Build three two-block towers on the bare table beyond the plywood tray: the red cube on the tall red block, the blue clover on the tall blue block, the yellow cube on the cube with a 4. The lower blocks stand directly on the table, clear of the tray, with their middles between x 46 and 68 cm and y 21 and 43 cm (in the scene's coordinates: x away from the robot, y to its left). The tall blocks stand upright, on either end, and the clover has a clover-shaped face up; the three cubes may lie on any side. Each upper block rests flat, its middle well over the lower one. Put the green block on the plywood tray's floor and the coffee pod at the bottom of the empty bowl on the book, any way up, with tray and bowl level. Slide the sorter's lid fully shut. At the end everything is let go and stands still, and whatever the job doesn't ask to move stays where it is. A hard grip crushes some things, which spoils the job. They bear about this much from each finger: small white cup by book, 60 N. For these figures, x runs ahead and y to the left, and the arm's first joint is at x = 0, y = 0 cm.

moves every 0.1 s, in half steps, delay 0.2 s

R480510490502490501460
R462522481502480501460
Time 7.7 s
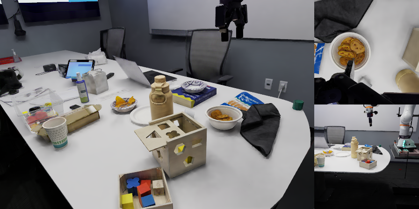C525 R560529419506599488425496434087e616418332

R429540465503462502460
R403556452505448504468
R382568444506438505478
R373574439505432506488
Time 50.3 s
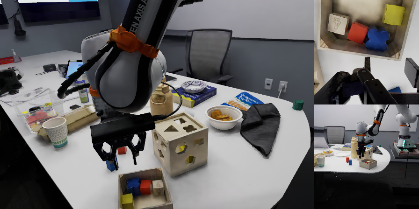C525 R473597356502600499403502475045e550450337

R510508500502514504500
R501500506502510504500
R496498505502508504500
R495496504502508504500
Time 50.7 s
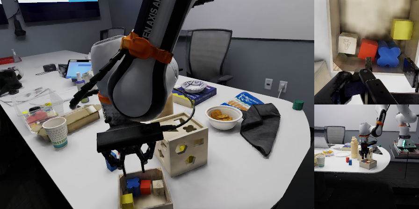C525 R476599354502600499402502481045e551449335

R495496504502508504500
R496498502502506504500
hold
hold
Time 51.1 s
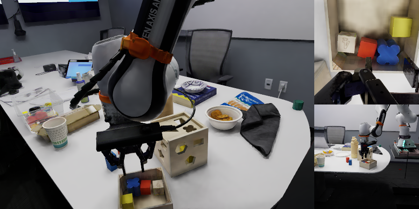C525 R476599355501600500401501484045e551449335

hold
hold
hold
hold
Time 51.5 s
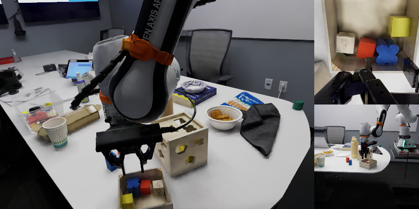C525 R476599355500600500401500485045e551449334

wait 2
R497508500
R493518499
R490528500
R487536500498498499500
R487536500
R484532501
R480526500
R479520501
R480518500
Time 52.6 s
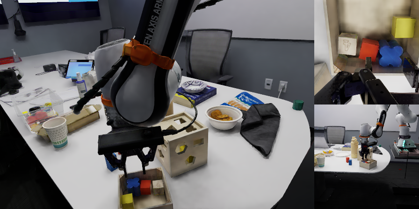C525 R477601355501600500401501485045e550450334

R480518500
R483518499
R488514503
R494516505
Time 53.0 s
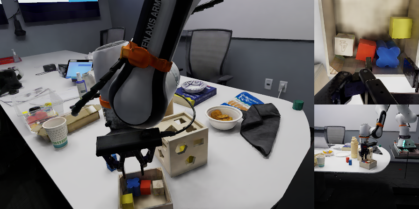C525 R475603354500600500401500485045e549451334

R498516503
R502516501
R501516498
R501516498
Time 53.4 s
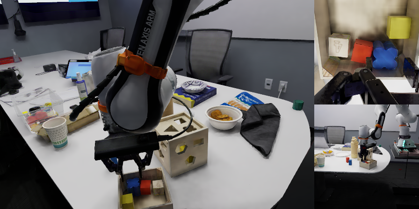C525 R474606355501600500401501484045e547454335

R501516498
R500516500
R500516500
R500516500
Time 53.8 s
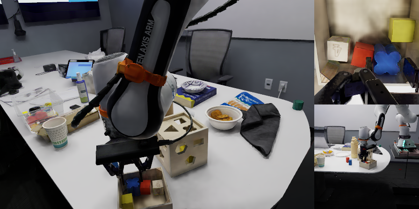C525 R474609355501600500401501484045e546456335

R500516500
R500510500
R500510500
R500512500
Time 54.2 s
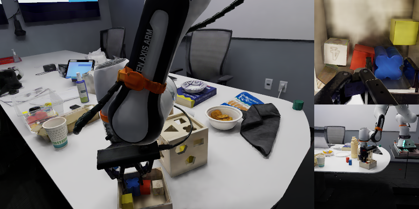C525 R474612355501600500401501484045e544458336

R500508500
R500508500
R500506500
R500506500
R500506500
R500506500
R500506500
R500506500
R502506501
R500506500
R500506500
R500506500
R502506501
R500506500502498501460
R500506500502498501460
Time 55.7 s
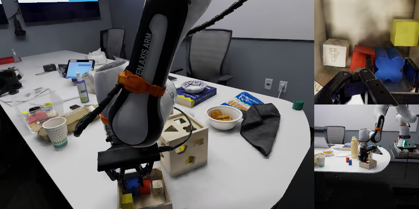C525 R474612355501600499401501484045e544458336

R502508501502498501460
R506510499500500500464
R506510499500500500464
R506510499500500500464
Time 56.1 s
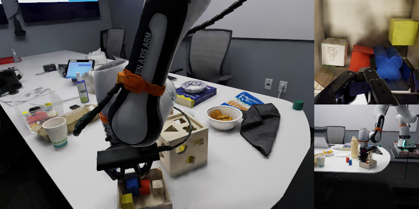C525 R473612355500600499401500484036e544458336

R506510499
R506510499
R506510499
R506510499
R516490495
R529470489
R529440489
R530412488
R525376491
R525352494
